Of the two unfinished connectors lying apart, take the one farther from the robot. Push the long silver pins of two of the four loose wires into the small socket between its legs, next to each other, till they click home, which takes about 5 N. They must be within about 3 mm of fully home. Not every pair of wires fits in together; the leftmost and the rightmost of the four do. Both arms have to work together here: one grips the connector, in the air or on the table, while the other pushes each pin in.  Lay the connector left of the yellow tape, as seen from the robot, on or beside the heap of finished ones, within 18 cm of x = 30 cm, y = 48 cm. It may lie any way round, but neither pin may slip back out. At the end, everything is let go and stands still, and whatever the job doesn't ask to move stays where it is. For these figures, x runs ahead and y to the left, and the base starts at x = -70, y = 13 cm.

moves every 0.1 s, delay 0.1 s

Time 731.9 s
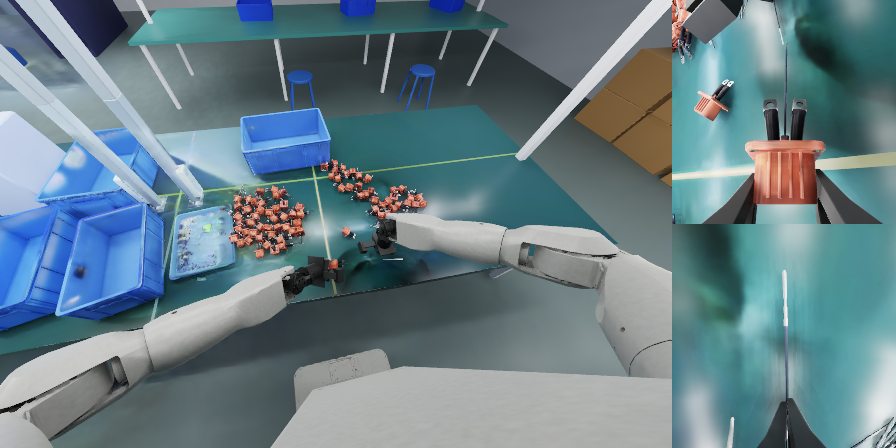C557 R552712350497600498477501597001e629606291 L500692329553567552502560420032e394614236 E488557

R494461496498501515499
R490466490497501517499
R489476484496501518499
R488483476492500511499
R488485473488499504499
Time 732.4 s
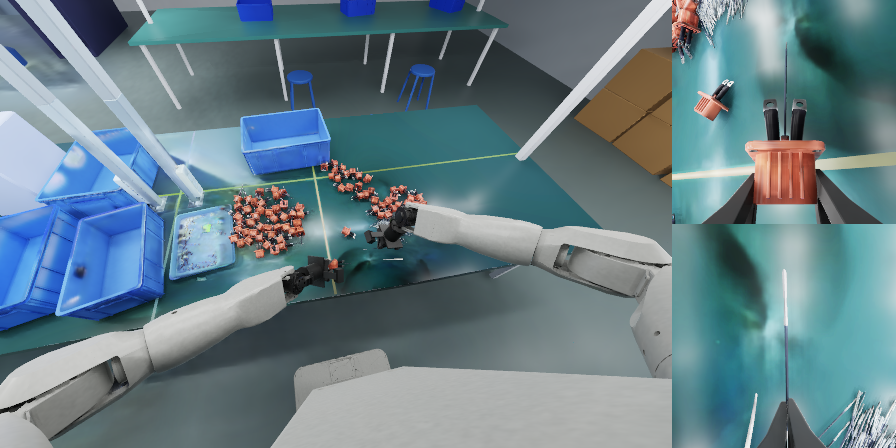C557 R549698347473596493479501598001e638601287 L500692329553567552502560420032e394614236 E488557

R484485481487499496499
R483485490488498491499
R481484496490498490499
R482486496490498490499
R479492494492498492499
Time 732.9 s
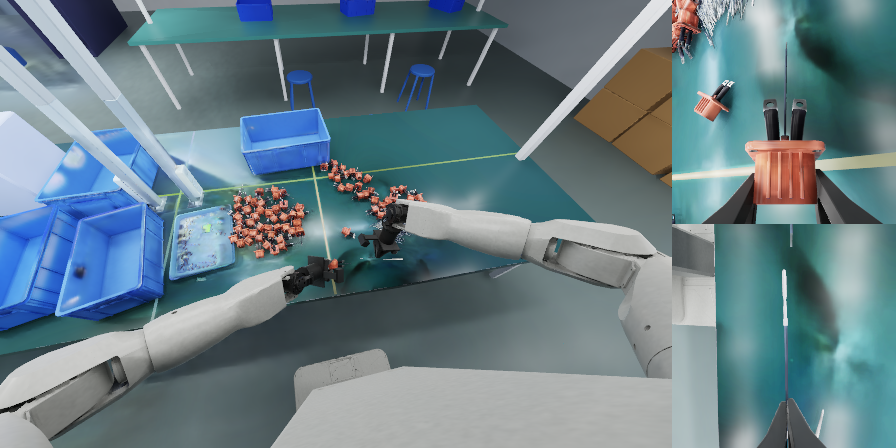C557 R544693336486593467479530593001e632601293 L500692329553567552502560420032e394614236 E488557

R476495497496499496499
R475497496498499498499
R481498495498499498499
R486498497
R488497499e492504501
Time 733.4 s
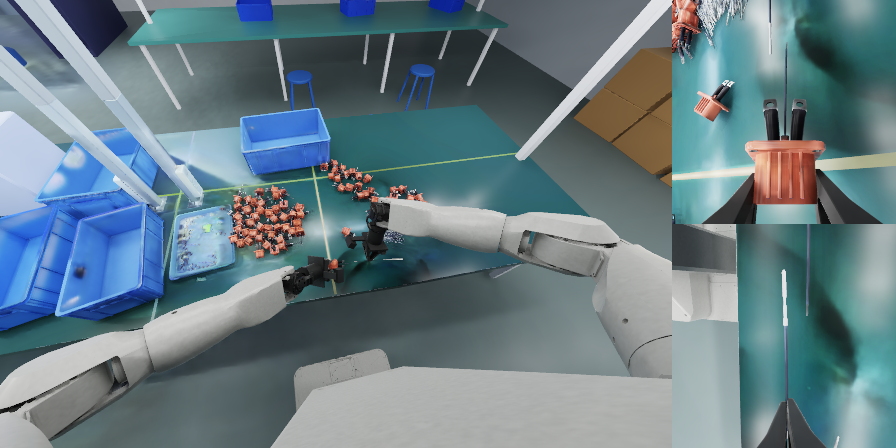C557 R535694332491592461480537591001e624603298 L500692329553567552502560420032e394614236 E488557

R490497501
R489498499
R489499498
R488499498
R490498498
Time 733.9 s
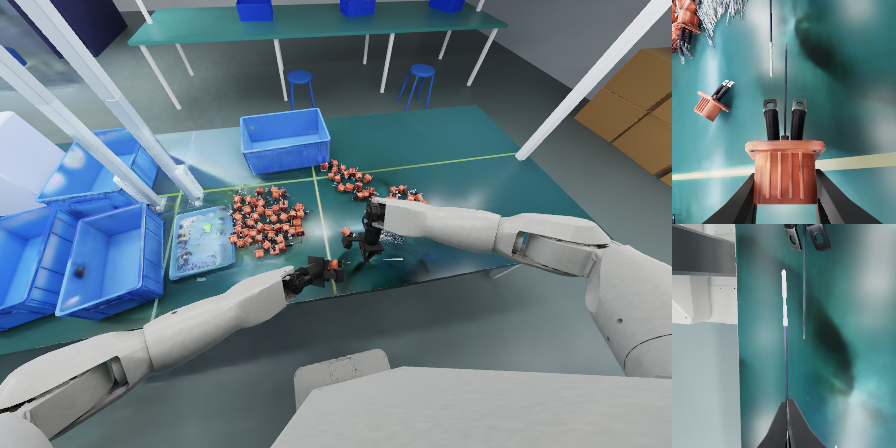C557 R532693332491592461480536591001e621604298 L500692329553567552502560420032e394614236 E488557

R493498499
R496498500
R497498501
R497497501
R497497501
R497497500
R498498501
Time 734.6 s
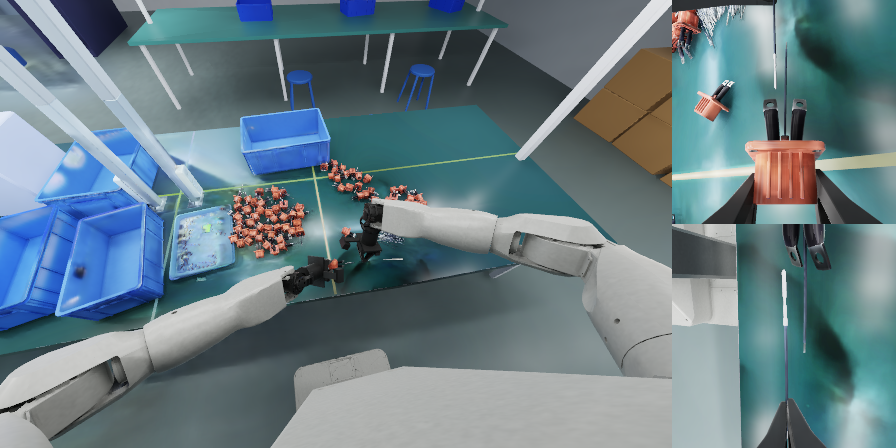C557 R531694332491592461480536591001e620605298 L500692329553567552502560420032e394614236 E488557

R499498500
R499498500
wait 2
R499501500499501500499
R498502500499502501499
R498503499
R499505497499502502499
R499503498
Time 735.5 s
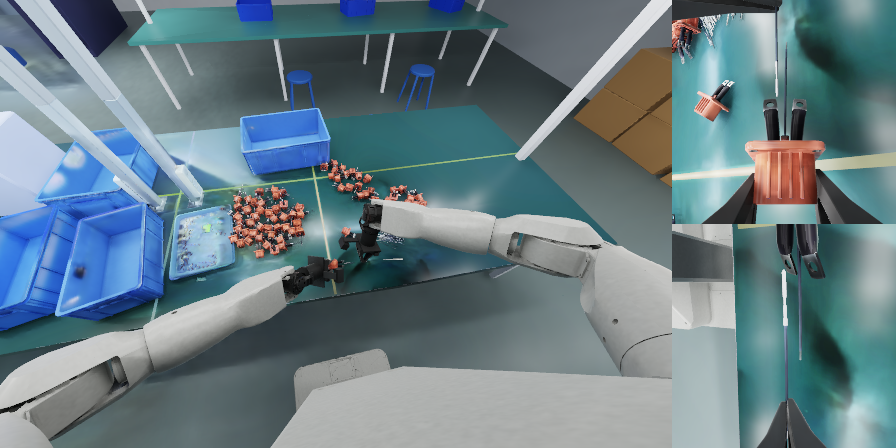C557 R530695332490592462482536591001e620605298 L500692329553567552502560420032e394614236 E488557

R500501498
hold
hold
hold
R500498500
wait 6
R497500501
R495502502
R493501501
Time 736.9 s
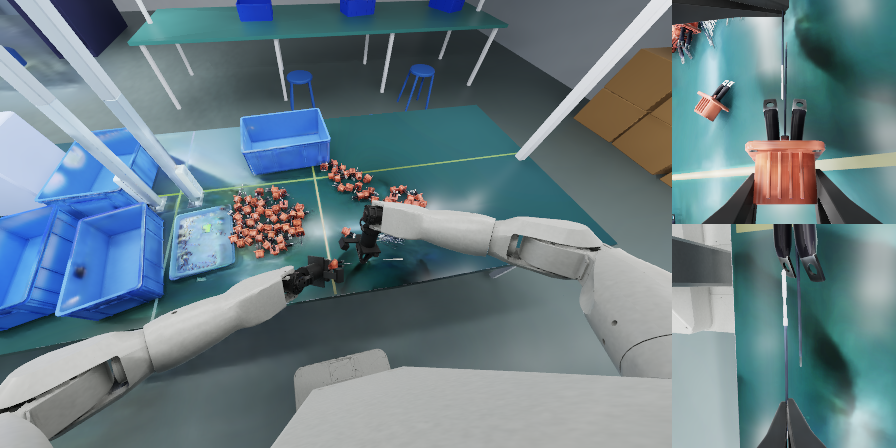C557 R529696332489591461482537591001e619606297 L500692329553567552502560420032e394614236 E488557

R492499500
R492498499
R493499499
R496499500
R498499500
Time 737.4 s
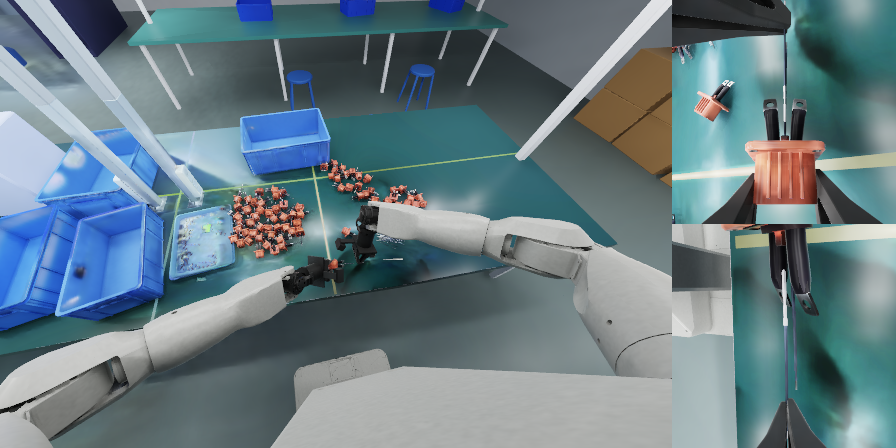C557 R526696331488591461481537591001e617607298 L500692329553567552502560420032e394614236 E488557

hold
hold
hold
R499499500
R497498500
R495497499
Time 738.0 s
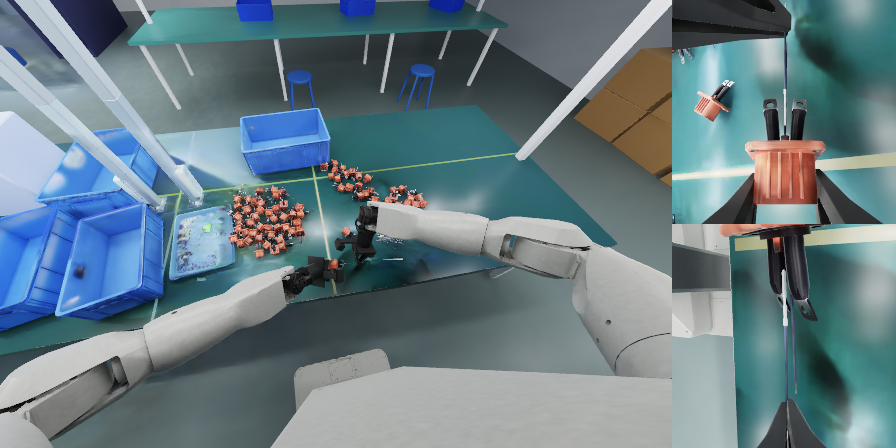C557 R526696331489591461482537591001e617607298 L500692329553567552502560420032e394614236 E488557

R494497499
R493498499500499501499
R492500499500498503499
R491500499500497504499
R492500500499496505499
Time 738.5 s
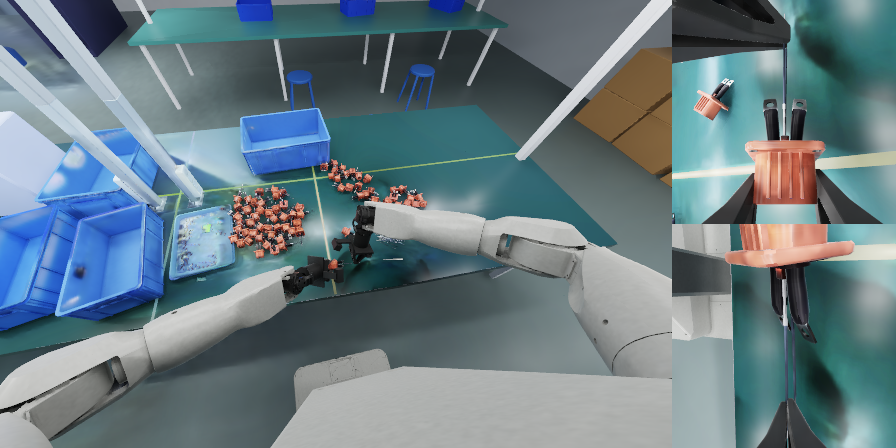C557 R523696331487591461479536591001e615608299 L500692329552567552503560420032e394614236 E488557

R493500500499497504499
R494498499 L503499500
R495498498 L505499500
R495497498500499501499 L507498500
R494497497500499502499 L509498499
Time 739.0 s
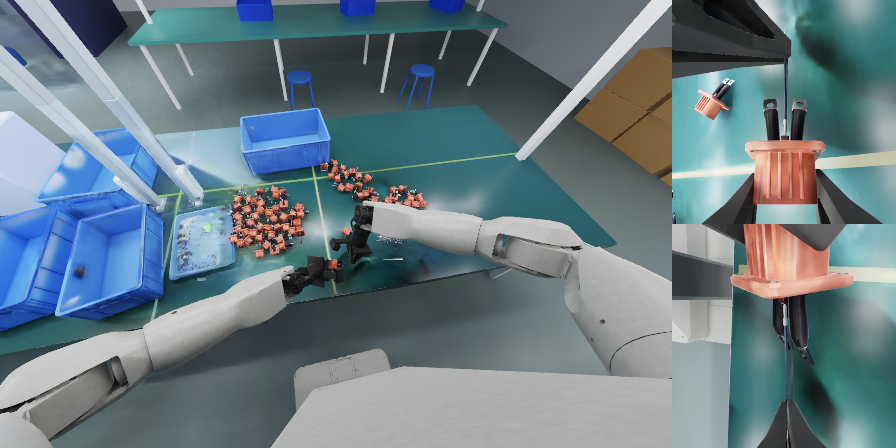C557 R520696331485590460475536590001e614609299 L500692329552567552503560420032e394614236 E488557

R494497497 L509498499
R494497497 L509498499
R493496496499499502499 L511498499500501498490
R491495495498499502499 L513497499
R489494494498499503499 L515497498
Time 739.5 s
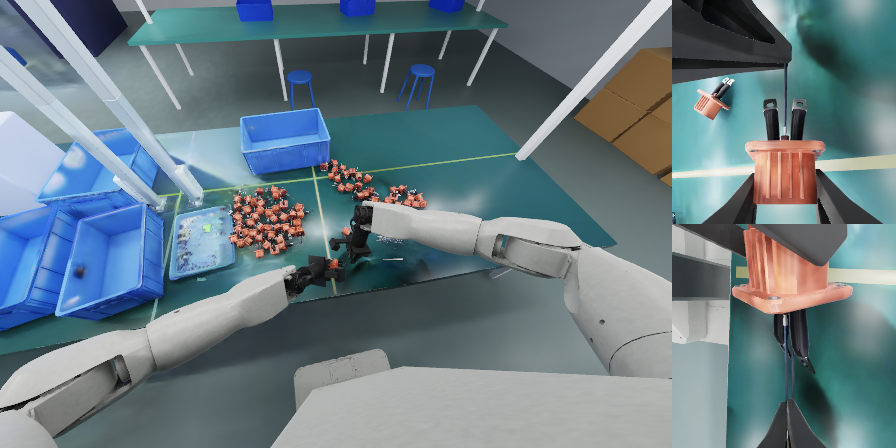C557 R520696332485591460476536590001e614609299 L501693329551568553503560420032e395614237 E488557

R486493493498498504499 L516496497
R487493493498498504499 L517496497500502498490
R485492492498498504499 L519495496500503497490
R482491490498498505499 L521494496500503497490
R480490489497497506499 L524493496501503497490
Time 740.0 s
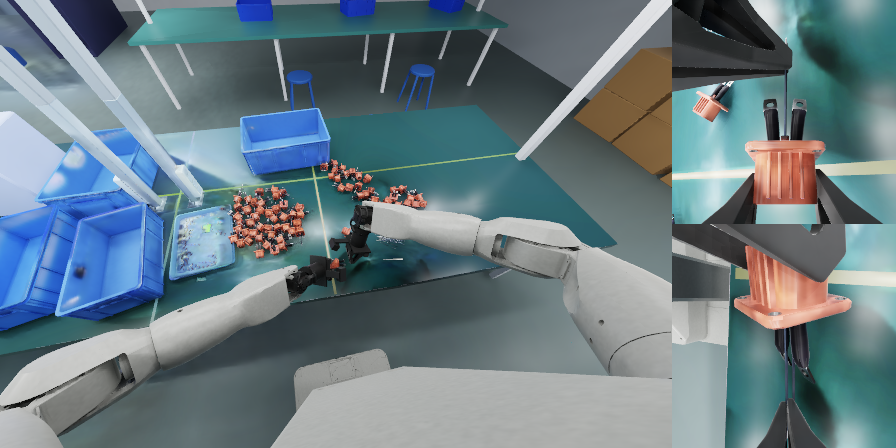C557 R520696332485590460475536590001e613609299 L502693330551568553503560420032e395615237 E488557

R500500500500500500499 L500500500500500500490
R500500500 L500500500
R496498497 L503499499
R495497498 L504498499
R497497498 L502498498
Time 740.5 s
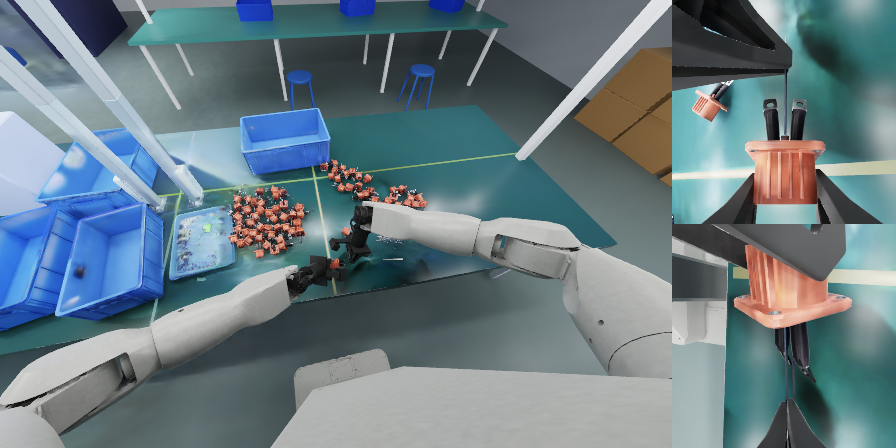C557 R520697332485590460475535590001e613609298 L502693330550568553503560420032e396615238 E488557

R498497498 L501498498
R500498499 L500498498
R501498499 L499497498
R501498499 L499498498
L500498498
L501498498
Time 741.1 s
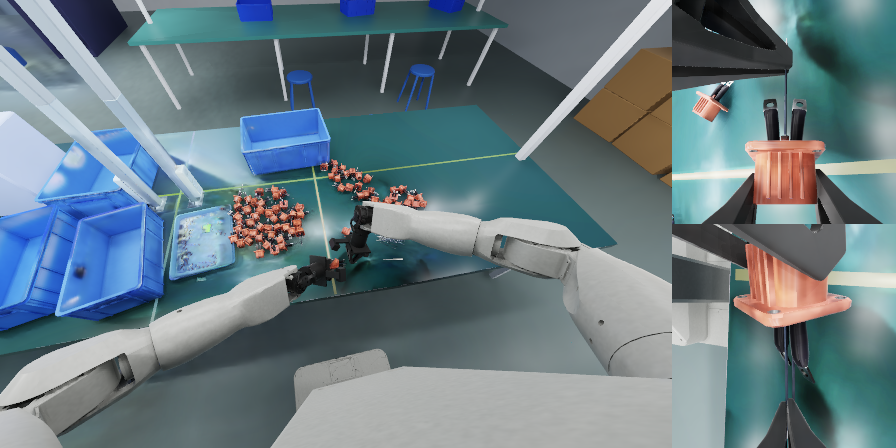C557 R520697332484590460475536590001e613609298 L501693330551568553503560420032e395615237 E488557

L501499498
L501499499
hold
L501499499
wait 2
R501499500500500500517
R501499500500500500517
R501499500500500500513
R502500501
R508496504
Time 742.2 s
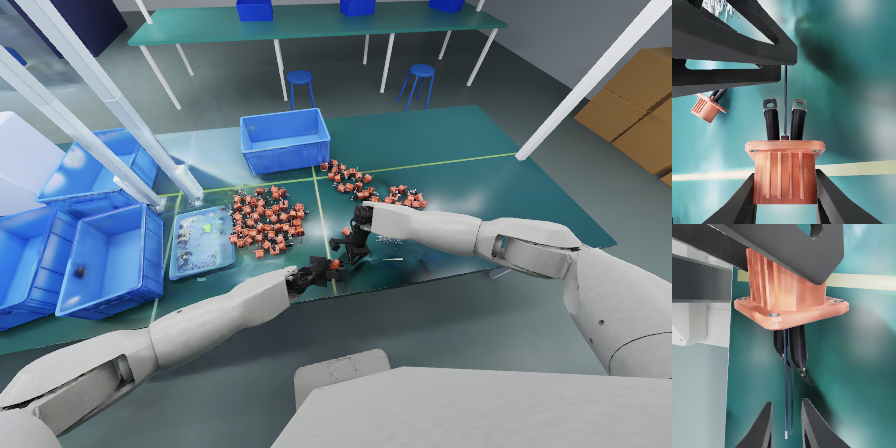C557 R519696331484590460474536590017e615609298 L502693329551568552503560420032e395615237 E488557

R515492507
R525487513
R533485517
R525489513
R524489512 L492498505498497499490
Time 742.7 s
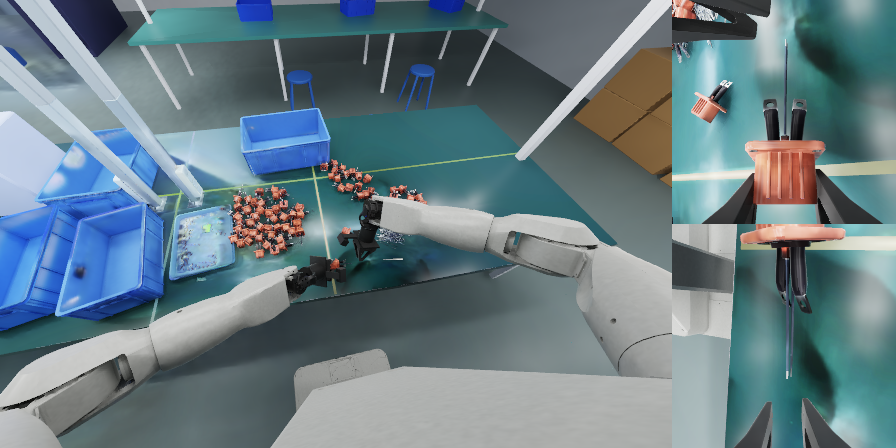C557 R529693336484590460474536590017e619605298 L502693329551568552503560420032e395615237 E488557

R526486512 L484498510497494497490
R522488510 L473498516495491495490
R520490511 L465501519493489494490
R512493507 L470503514494491496490
R506497503 L472503513495492496490
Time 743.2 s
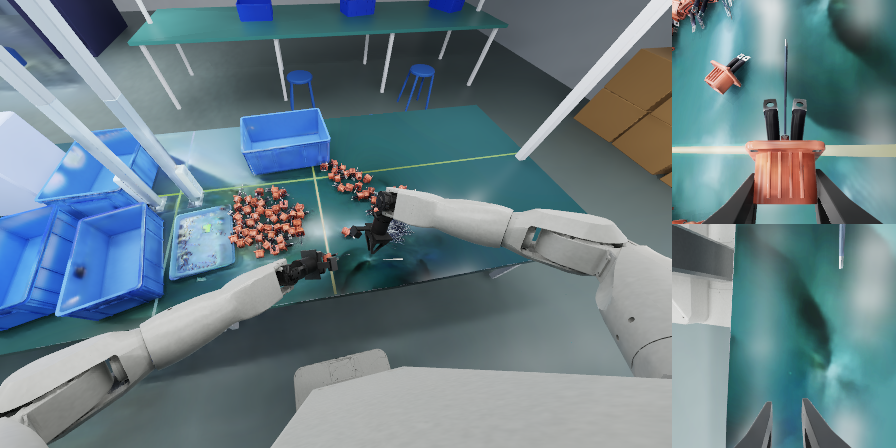C557 R539688341484590460475536590017e625601298 L491692337550568554519552417032e394614235 E488557

L471501515494491493490
L474502513494491494490
L468502516494490495490
L467501516493490494490
L472501514494491495490
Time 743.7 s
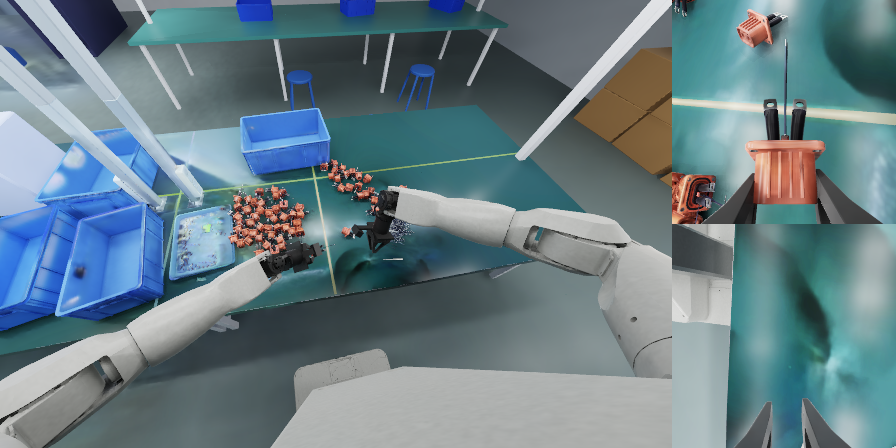C557 R539688341484590460475536590017e626600298 L479692344550568554538539416032e392614233 E488557

L470501515494491495490e500502495
L469501516493490494490
L473503514494491495490
L474503514493491494490
L471502516493490493490
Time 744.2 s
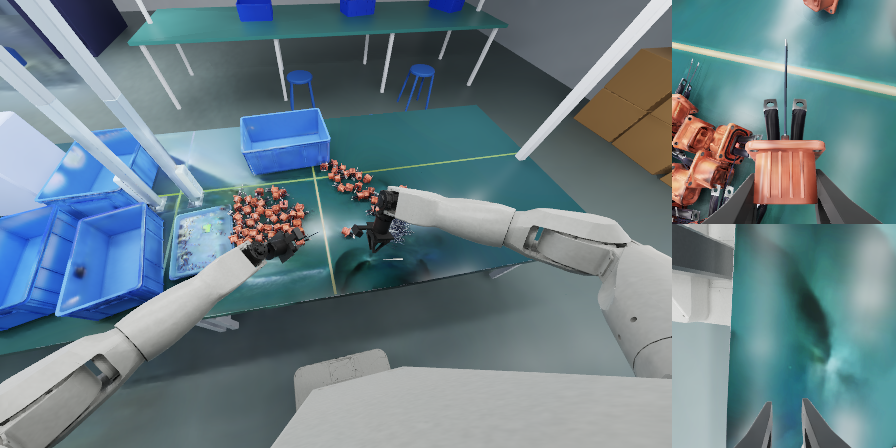C557 R539688341484590460474536590017e626600298 L466691352549568555553527420032e392614233 E488557

L473501515494491495490
L473499516494491495490
L472499518493490493490
L476499517494491494490
L474502517496492496490
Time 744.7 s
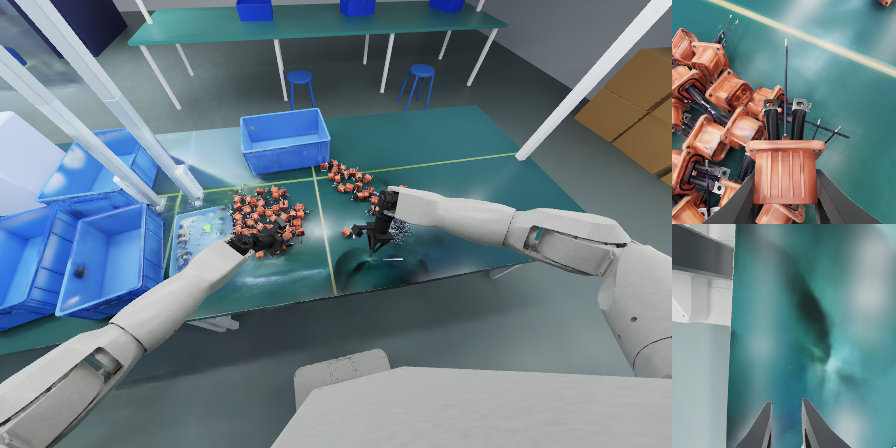C557 R539688341484590460474536590017e626600298 L452693359547569555568510428032e393614234 E488557

L473504518496494496490
L471504521496494496490
L482499516498496498490e508503507
L486499515e508503508
L488506511500500499490
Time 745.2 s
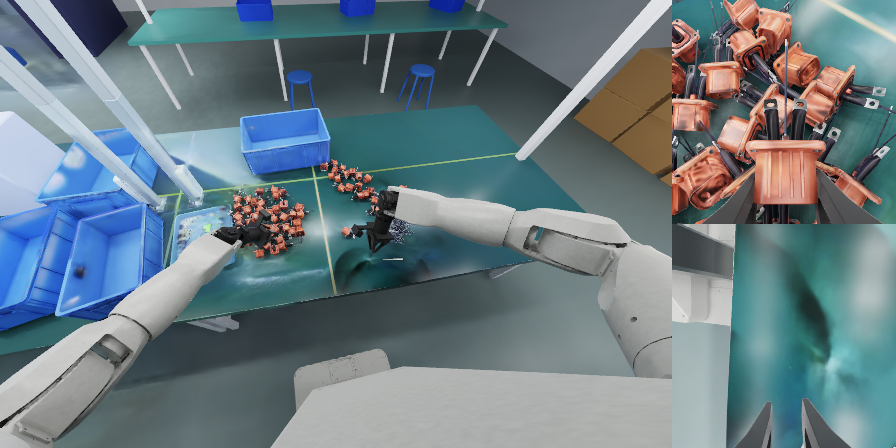C557 R539688341484590460474536590017e626600298 L439693368546569556576502435032e396615238 E488557

L486511510
L487508508
L489503509
L495499508
L496498508
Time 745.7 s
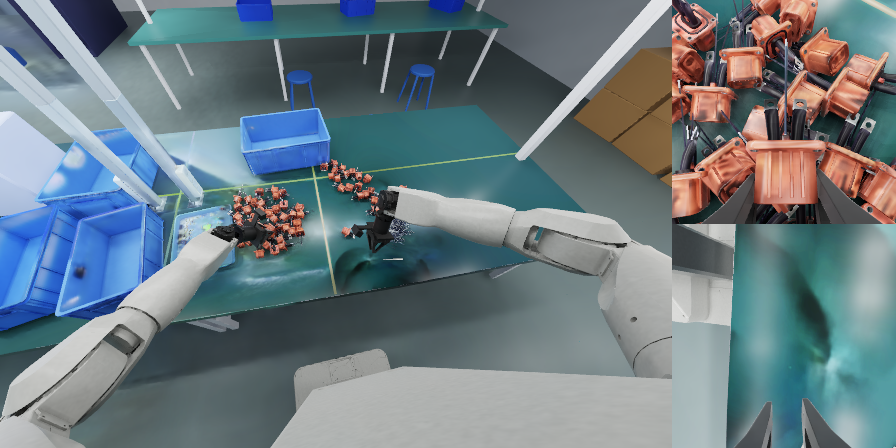C557 R539688341484590460474536590017e626600298 L434699370546570554576501435032e398616241 E488557

L495499506
L494500506
L494500506
L495500506
L496500506
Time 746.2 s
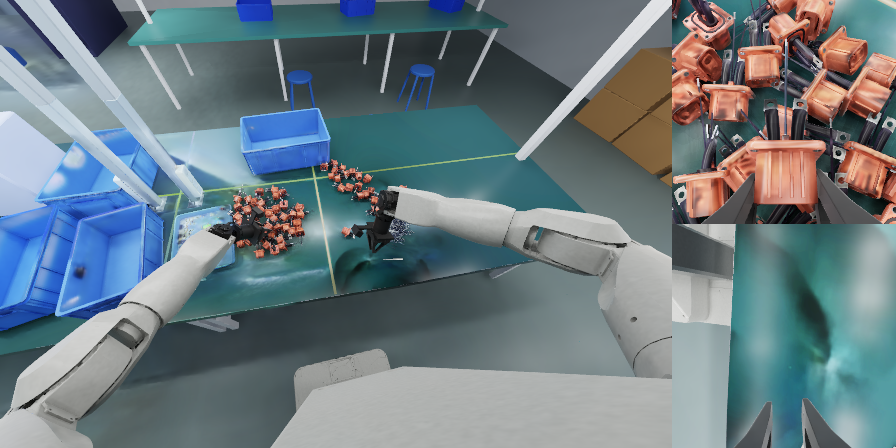C557 R539688341484590460474536590017e626600298 L430700372546570555576501435032e400616243 E488557

L498499505
L500498503
L501497502
L501497502
L500497501
L501497502
L500498501
L500498501
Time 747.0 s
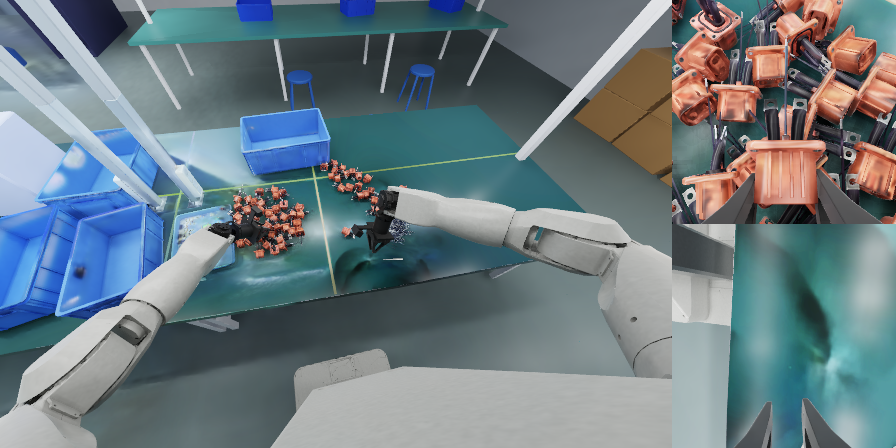C557 R539688341484590460474536590017e626600298 L430700374546569555576501435032e401616245 E488557

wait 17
L501501500
L500504500
L501505500
L501506499
L501506499
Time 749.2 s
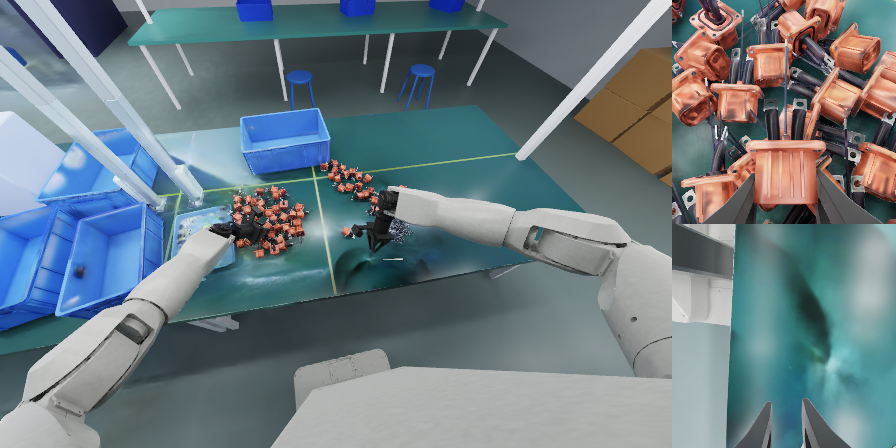C557 R539688341484590460474536590017e626600298 L430701374546569555576501435032e402617245 E488557

L500507499
L501507499
L501507498
L500500500
L500500500
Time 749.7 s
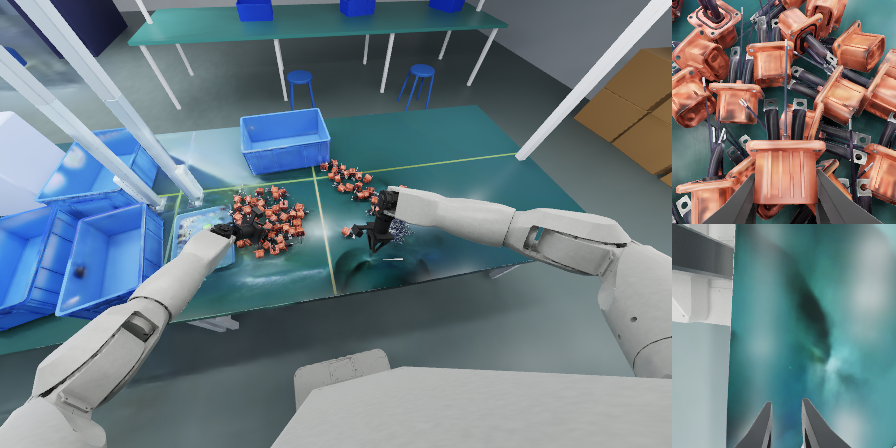C557 R539688341484590460474536590017e626600298 L429702375547569556576501435032e403617246 E488557

hold
L500502498
L500501498500500500516
L500501498500500500516
L500502498500500500514
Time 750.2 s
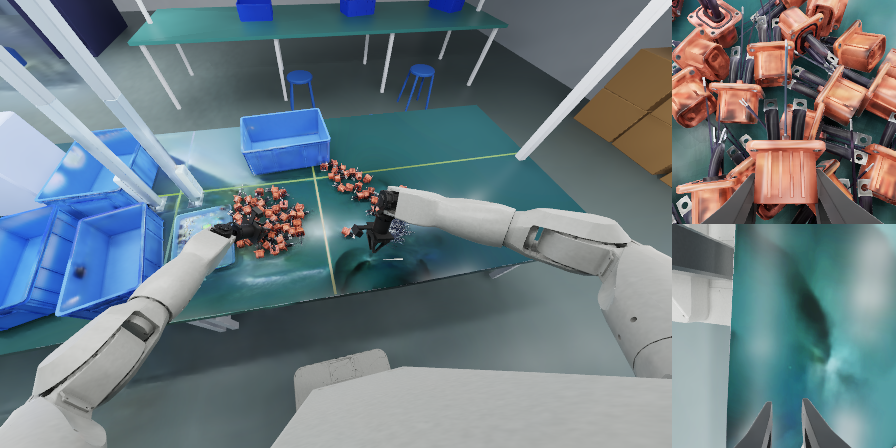C557 R539688341484590460474536590017e626600298 L429703375547569555576501435044e403617246 E488557

hold
hold
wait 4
L496491496
L493483491
L486470485
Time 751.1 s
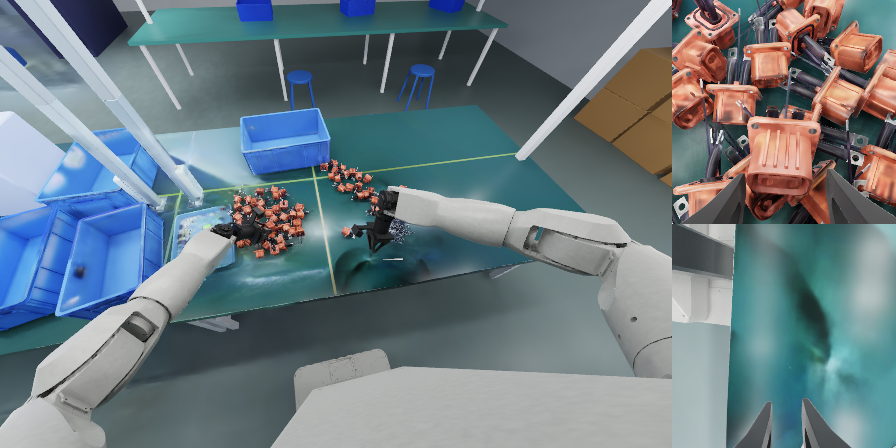C557 R539688341484590460474536590017e626600298 L431701373548569555575501433046e400616244 E488557

L478462483
L475457484
L478457485
L485467487
L490477489
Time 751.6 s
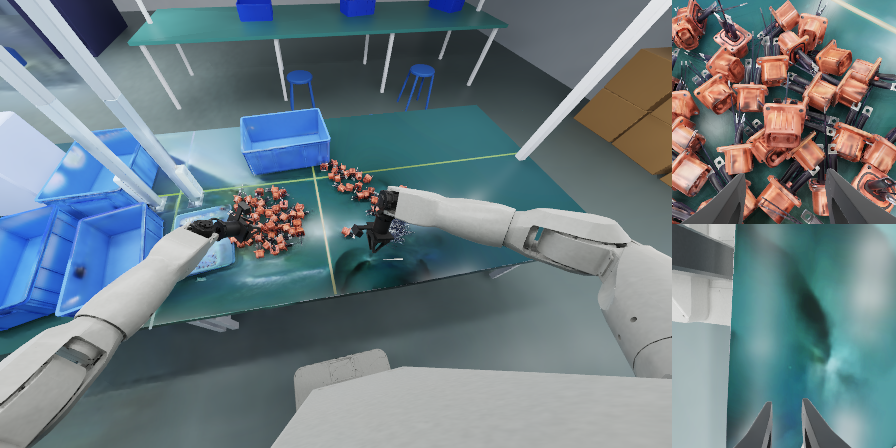C557 R539688341484590460474536590017e626600298 L423682366547569556575502434046e389609235 E488557

L495489494
L499496497
L501498499
L500498499
L501498499
L500498499e502502498
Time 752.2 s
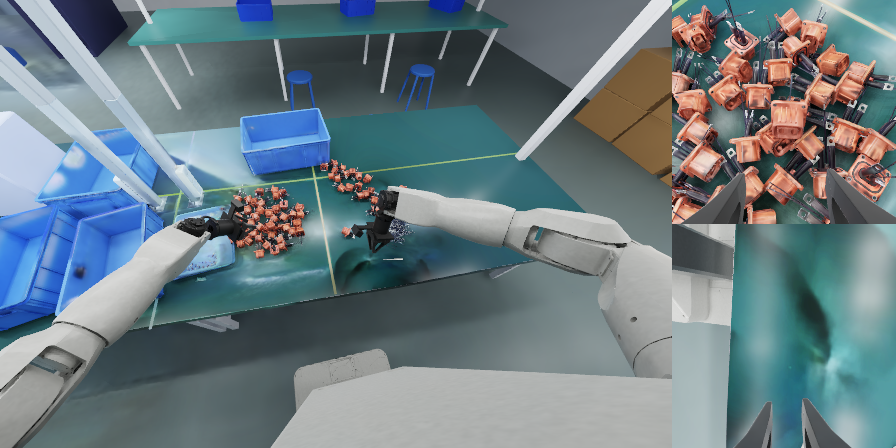C557 R539688341484590460474536590017e626600298 L421680365546569556575502434046e386606232 E488557

hold
hold
hold
L501498501
L500498501
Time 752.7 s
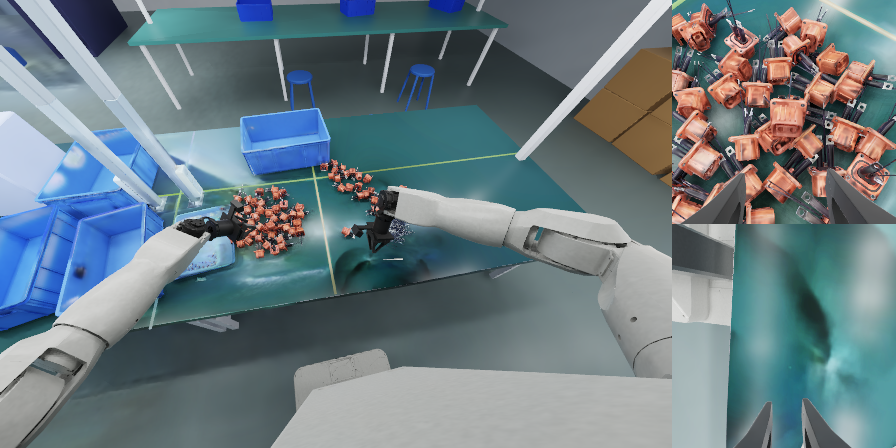C557 R539688341484590460474536590017e626600298 L421680365546569556576502435046e386607231 E488557

L500498501
hold
hold
hold
hold
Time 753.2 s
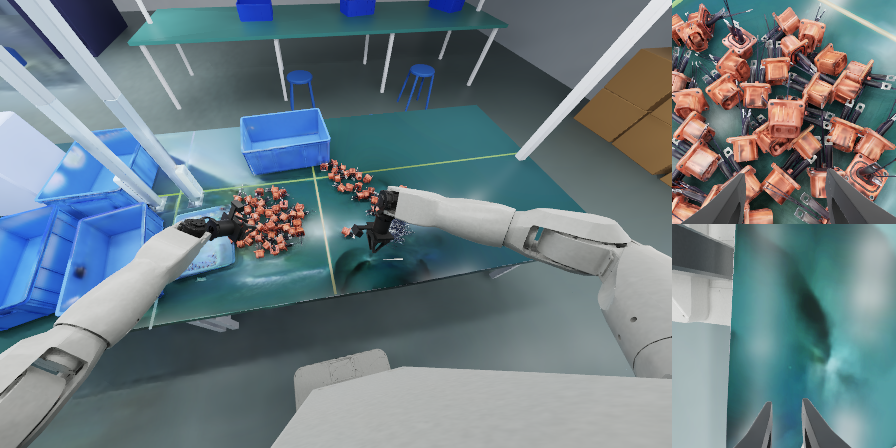C557 R539688341484590460474536590017e626600298 L421680365547569555576502434046e386607232 E488557

hold
hold
hold
hold
hold
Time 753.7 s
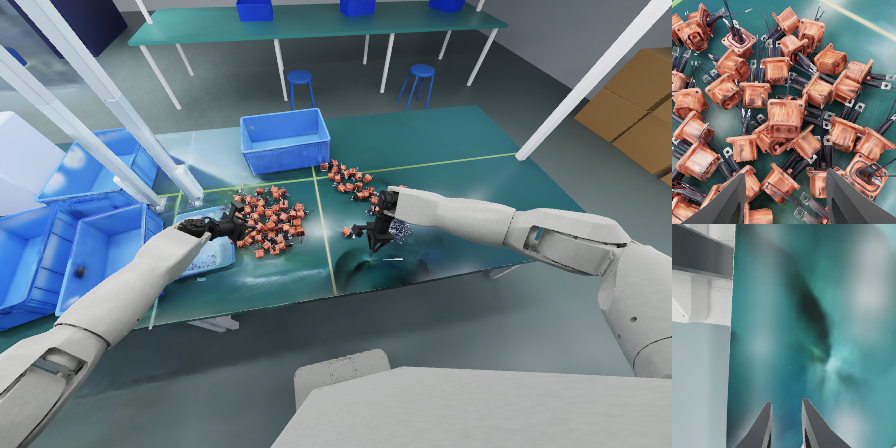C557 R539688341484590460474536590017e626600298 L421680365547569555575502434046e386607232 E488557

hold
hold
hold
hold
hold
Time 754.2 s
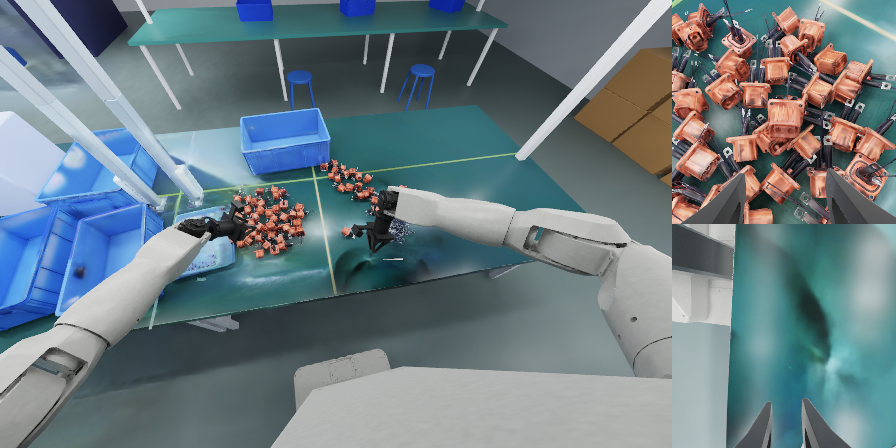C557 R539688341484590460474536590017e626600298 L421680365547569555575502434046e386607232 E488557

done
